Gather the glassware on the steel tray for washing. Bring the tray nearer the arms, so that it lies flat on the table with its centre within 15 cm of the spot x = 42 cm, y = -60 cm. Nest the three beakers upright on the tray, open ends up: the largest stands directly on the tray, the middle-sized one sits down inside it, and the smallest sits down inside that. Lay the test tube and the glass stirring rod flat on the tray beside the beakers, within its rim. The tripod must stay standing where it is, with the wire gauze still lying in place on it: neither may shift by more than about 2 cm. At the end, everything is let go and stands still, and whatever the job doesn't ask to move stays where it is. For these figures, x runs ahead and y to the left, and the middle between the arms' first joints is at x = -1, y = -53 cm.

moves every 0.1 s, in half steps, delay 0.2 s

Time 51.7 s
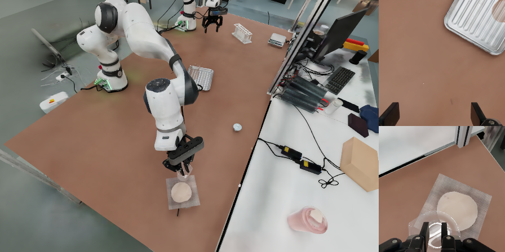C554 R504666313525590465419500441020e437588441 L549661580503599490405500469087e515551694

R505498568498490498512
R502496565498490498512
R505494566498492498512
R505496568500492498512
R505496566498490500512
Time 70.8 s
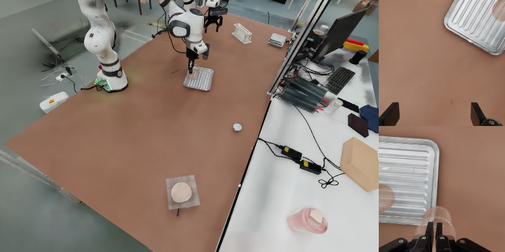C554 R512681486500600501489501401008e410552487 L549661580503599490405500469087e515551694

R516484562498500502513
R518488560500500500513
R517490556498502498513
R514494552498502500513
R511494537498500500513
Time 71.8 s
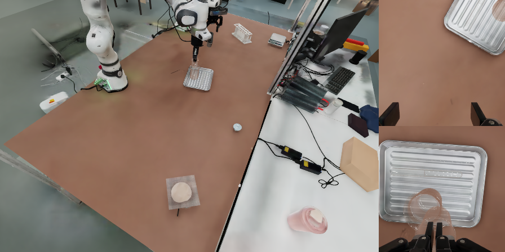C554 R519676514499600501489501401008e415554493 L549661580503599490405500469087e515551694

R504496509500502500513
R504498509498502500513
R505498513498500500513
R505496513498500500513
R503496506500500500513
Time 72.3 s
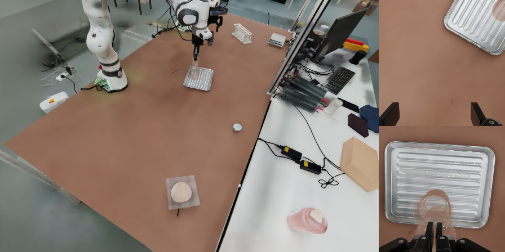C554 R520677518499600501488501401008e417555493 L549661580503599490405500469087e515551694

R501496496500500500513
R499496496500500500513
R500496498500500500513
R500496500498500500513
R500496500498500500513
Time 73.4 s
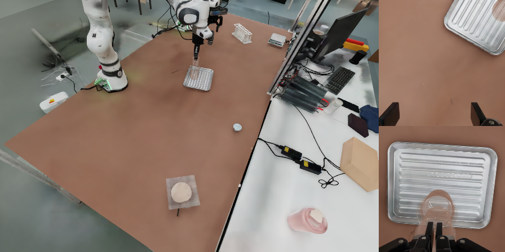C554 R520676519499600500488500401008e418555494 L549661580503599490405500469087e515551694

R500500500500500500513
R500518500500500500513
R500538502500500500513
R502552502500500500513
R504550499500500500513
R502544500500500498513
R502544500500500498513
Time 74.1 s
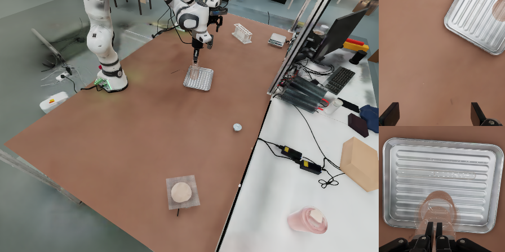C554 R520684519499600501489500401008e421557494 L549661580503599490405500469087e515551694

R500544500500500500513
R502538500500500500513
R504524499500500500513
R502518500500500498513
R500516500498500500513
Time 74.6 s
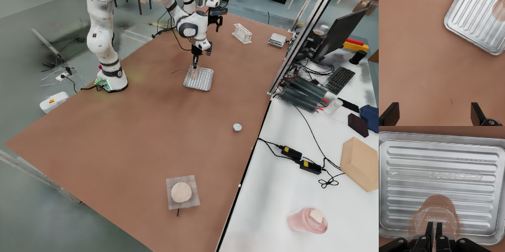C554 R520695519499600501488501401008e427560495 L549661580503599490405500469087e515551694

R500516500498500500513
R500516500500500500513
R504510497500500498513
R502512498500500500513
R500512500500500500513
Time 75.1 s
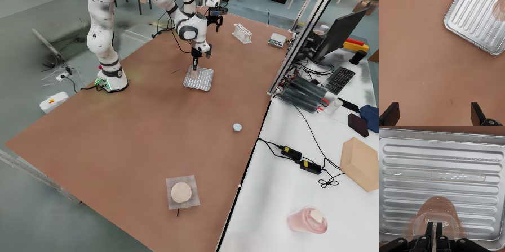C554 R520699519499600500488500401008e429561496 L549661580503599490405500469087e515551694

R502508500500500500513
R502504500500500500513
R500500500500500500491
R500500500500500500491
R500502500500500500491
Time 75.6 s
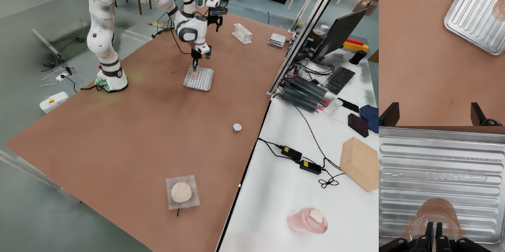C554 R521701519499600500488500401008e430562496 L549661580503599490405500469087e515551694

hold
hold
hold
hold
hold
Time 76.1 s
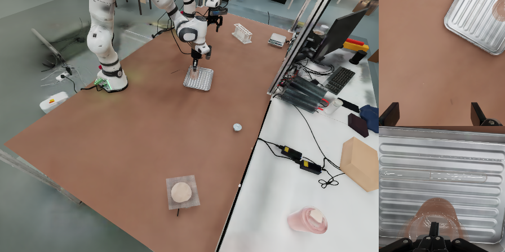C554 R521701519499600500488500401000e429562496 L549661580503599490405500469087e515551694

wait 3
R500462500
R500422500
R496390499500500502514
R489390498500500502507
R484402493500500502540
R479402486500500502539
R475406485502500502540
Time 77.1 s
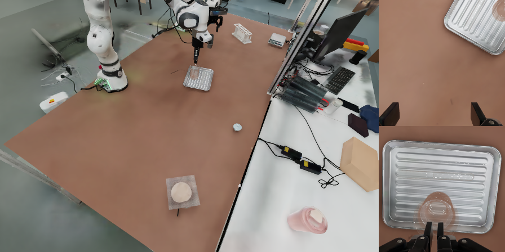C554 R520680519499600500488500401011e419556494 L549661580503599490405500469087e515551694

R477414486502500500540
R485458495500500502540
R492490500500500502540
R500508502500500502540
R502502502502500500532
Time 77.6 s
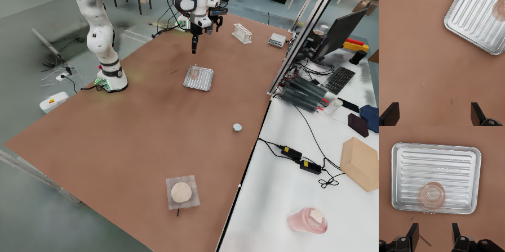C554 R516660515499600500488500401051e406551492 L549661580503599490405500469087e515551694

R500496502502500500523
R498498500502500500514
R496500501500498500505
hold
hold
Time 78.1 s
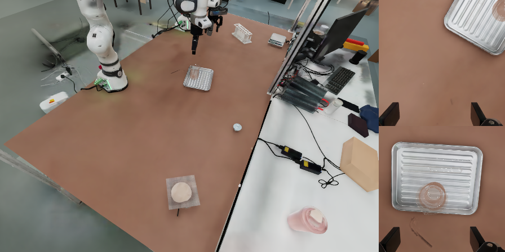C554 R516661516499600500488500401088e407551492 L549661580503599490405500469087e515551694

hold
hold
hold
hold
hold
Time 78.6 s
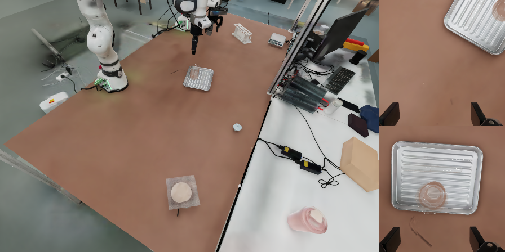C554 R516661516499600500489500401087e407551492 L549661580503599490405500469087e515551694

hold
hold
hold
hold
hold
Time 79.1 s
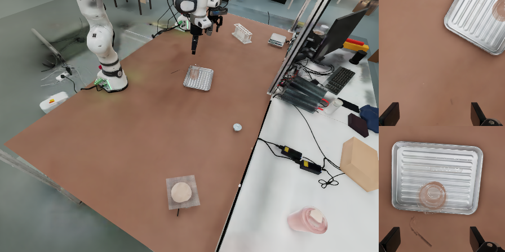C554 R516661516499600500489500401087e407551492 L549661580503599490405500469087e515551694

hold
hold
hold
hold
hold
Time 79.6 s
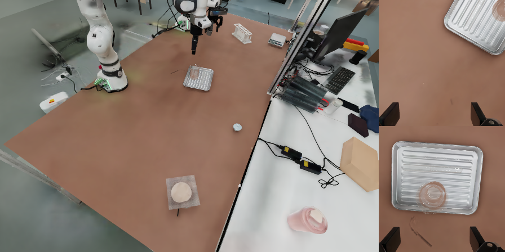C554 R516661516499600500489500401087e407551492 L549661580503599490405500469087e515551694

done
